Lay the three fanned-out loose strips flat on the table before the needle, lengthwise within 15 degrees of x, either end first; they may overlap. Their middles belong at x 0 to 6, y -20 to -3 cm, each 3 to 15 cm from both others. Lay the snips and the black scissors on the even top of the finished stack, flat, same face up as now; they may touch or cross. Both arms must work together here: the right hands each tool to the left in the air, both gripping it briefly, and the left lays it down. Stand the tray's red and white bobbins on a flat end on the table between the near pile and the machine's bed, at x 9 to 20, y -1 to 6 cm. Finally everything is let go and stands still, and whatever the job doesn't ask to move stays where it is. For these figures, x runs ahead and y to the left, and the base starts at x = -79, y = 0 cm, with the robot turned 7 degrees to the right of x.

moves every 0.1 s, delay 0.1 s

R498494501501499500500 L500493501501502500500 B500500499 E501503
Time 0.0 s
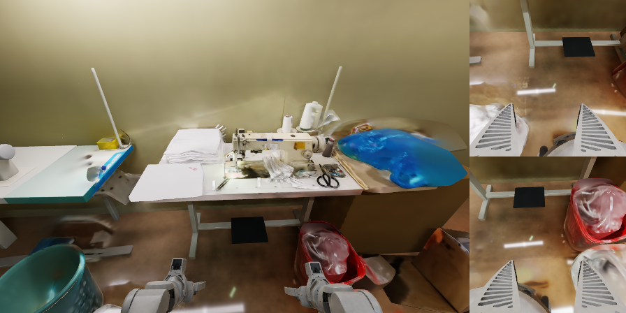C533 R566721340498589545600502502119e553612227 L450719340501588548600497502119e437611227 E500533

R495487502502499500500 L500486501502503499500
R488473503505497501488 L500469500503507499490
R482461504507495502488 L501456500504511498490
R477448504509494502483 L500442501506515498484
R474439504510493502488 L498433500508517498489
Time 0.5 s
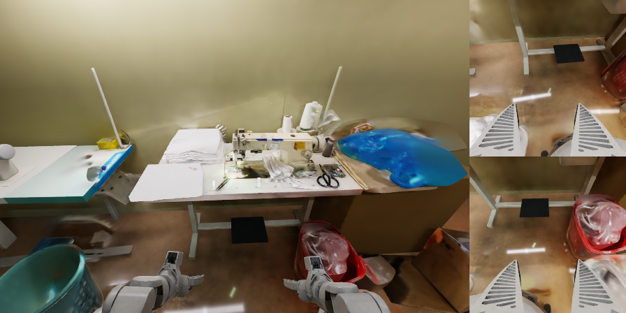C533 R560704344493584554600503508099e554610220 L451701342512584554599494486102e427608223 E500533

R473436505511493502481 L495429500508517498484
R473436505511493502487 L496429500508518498489
R473436505511493502482 L497429501508518499484
R473435506511493502488 L499429501508518499489
R473435506511493502482 L500429501508518498484
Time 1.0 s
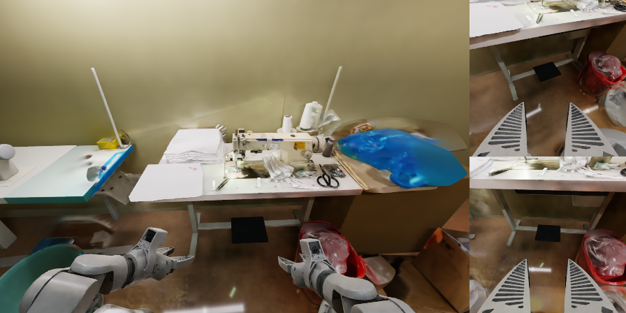C533 R547670349483570569598504520066e557607209 L448664344534574558589494456074e406596219 E500533

R473435506512493501488 L500429502508518498489
R475441506511493501484 L501434502508517498486
R476444506510493502490 L501438502508516498491
R480454505508495502489 L501450502506513499490
R483464503506496501494 L500461503505510499494
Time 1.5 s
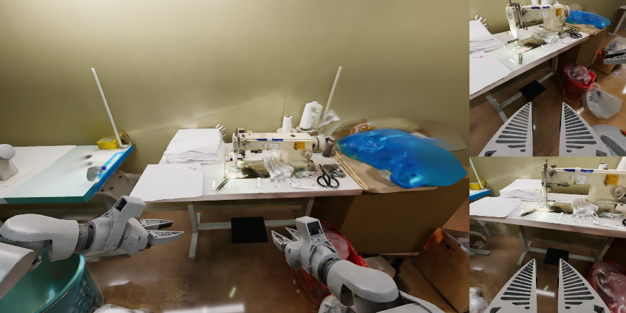C533 R536641353474556579595502531038e560606205 L447633345553565555573497432050e392584220 E500533

R488477502504497501495 L500473503503506499495
R493484502503498500500 L500483502502503500500
R495491501 L500492501
R497496501 L501497500
L501498500
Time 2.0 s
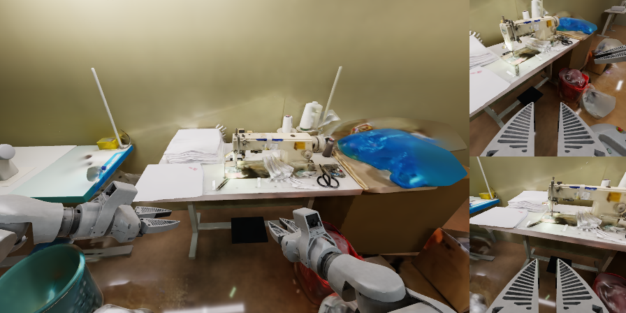C533 R532634353471552580594501533033e561606205 L447625346557563553569499428045e389581223 E500533

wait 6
B505499500
B510499501
B514498501
B518498501
B520497501
B521497501
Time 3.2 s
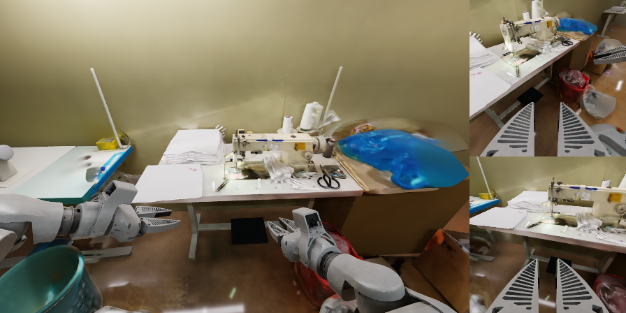C533 R532634355471552580594501534033e561606206 L447625347557563553569499428045e389581224 E500533

B521497502
B521496502
B521496502
B522496502
B522496502
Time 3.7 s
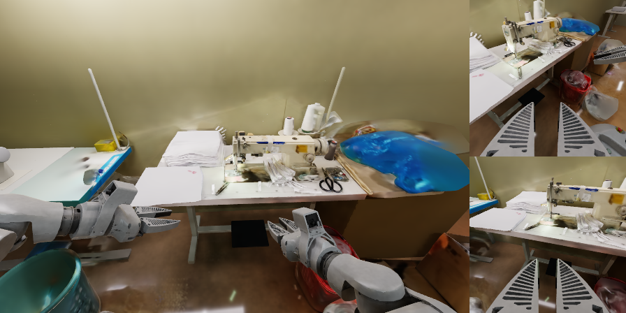C532 R537635355470552580594501535033e568607207 L452626346556563554570499429045e396582222 E500533

B522497502
B522497501
B521497501
B521496502
B521496502
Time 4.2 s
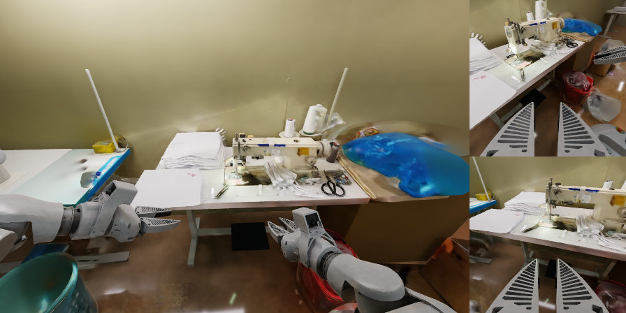C532 R532628355471552580594501533033e561600206 L447619348557563553569499427045e389575225 E500533

B521496502
B521496502
B521496502
B521497502
B522497502
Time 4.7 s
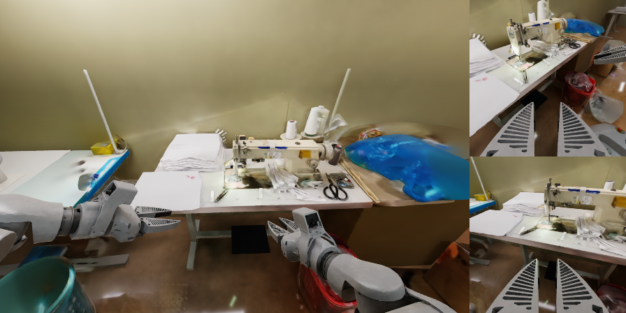C532 R531629354472552580595501533033e559601205 L446620347557563553568499427045e387576225 E500533

B522497501
B522496501
B521496502
B521496502
B521496502
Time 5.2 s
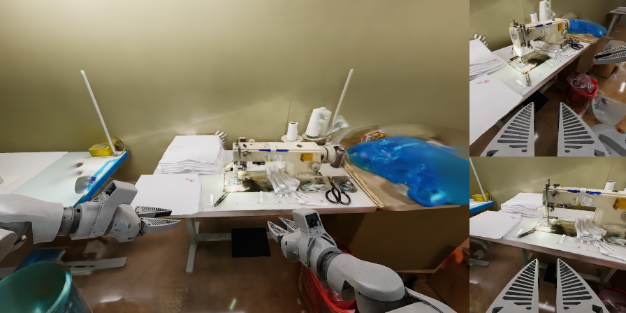C532 R534630353472552580595501532033e561602204 L449621346558563553568499427045e389577224 E500533

B521496502
B521496502
B521497501
B521497502
B522497502
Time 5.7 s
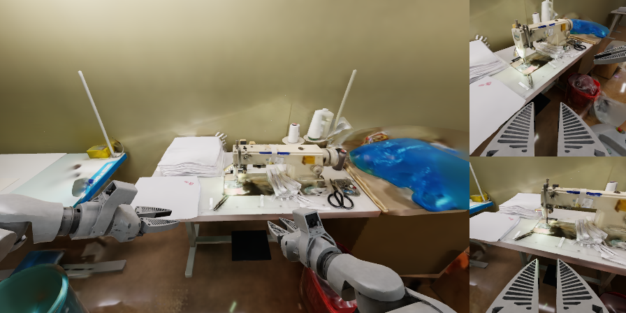C532 R533628352471552580594501534033e562600204 L448618345557563553569499428045e390575221 E500533

B522496502
B522496502
B521496502
B521496501
B521497501
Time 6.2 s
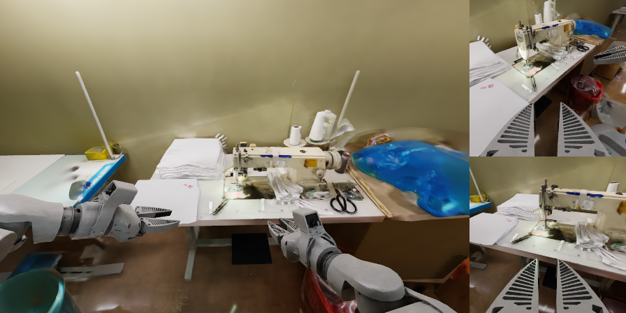C533 R530635359471552580594501533033e559607210 L445626352557563553569499427045e387582228 E500533

B521497502
B521497502
B522496502
B521496502
B522496502
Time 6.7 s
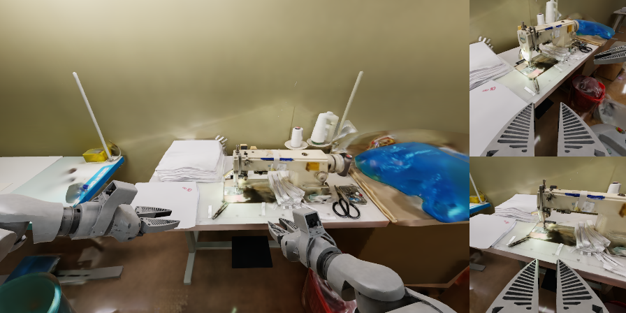C532 R535633355472552580594501533033e563605206 L450623348557563553568499427045e391580226 E500533

B522496502
B521496501
B521496501
B521497502
B521497502
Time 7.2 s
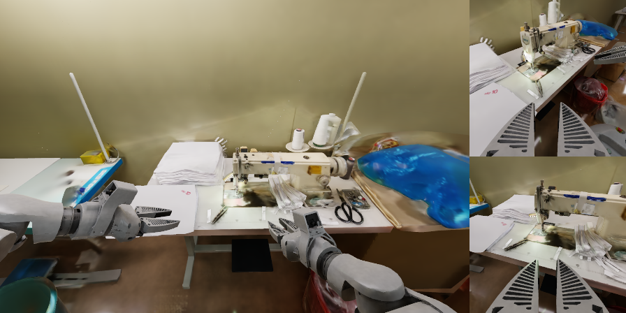C533 R535632357471552580594501534033e564604209 L450623350557563553569499428045e392579227 E500533

B521497502
B522496502
B522496502
B522496501
B521496502
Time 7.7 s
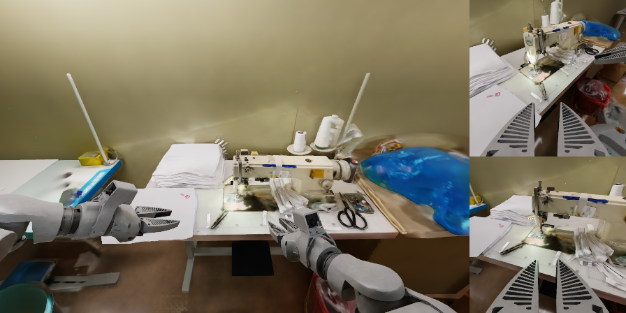C533 R536633355472552580595501533033e564605206 L451624348557563553568499427045e392580226 E500533

B521496502
B521496502
B521497502
B521497502
B521497501
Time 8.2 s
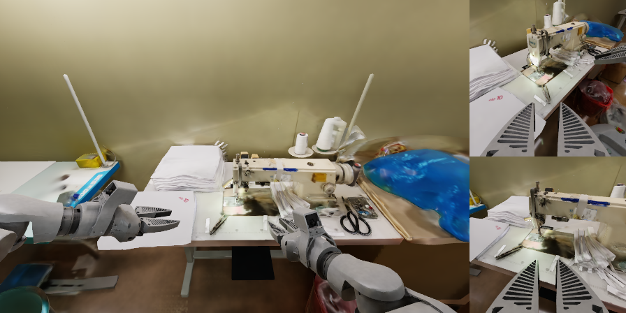C532 R537630360471552580594501534033e566602212 L452621353557563553569499428045e394577229 E500533

B521496501
B521496502
B522496502
B522496502
B522496502
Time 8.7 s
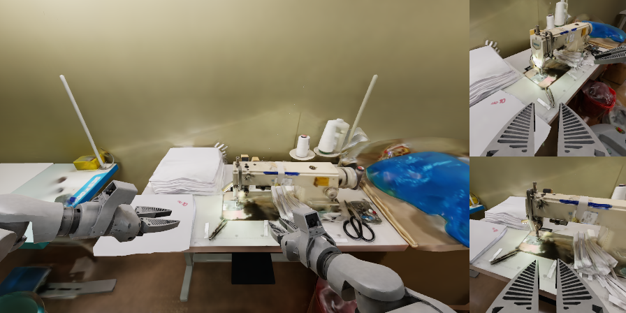C532 R534630356471552580594501533033e563603208 L449621349557563553569499427045e391577226 E500533

B522496502
B521497502
B521497502
B521497501
B521496501
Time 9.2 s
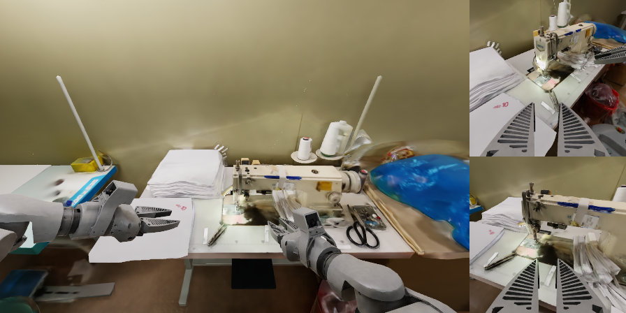C533 R535633354470552580594501535033e566605206 L450623346556563554570499428045e394580222 E500533

B521496501
B521496502
B521496502
B521496502
B517497501
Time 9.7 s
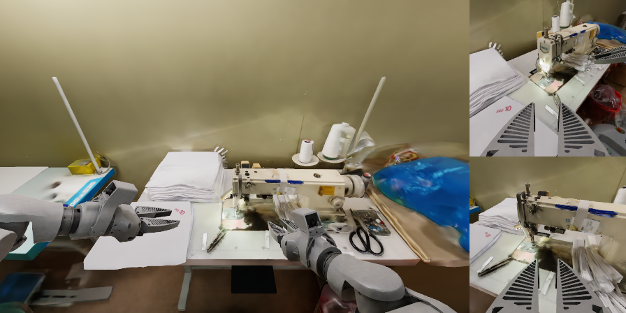C532 R534633354472552580594501533033e562605205 L449624347557563553568499427045e390580224 E500533

B512498501
B507498501
hold
hold
hold
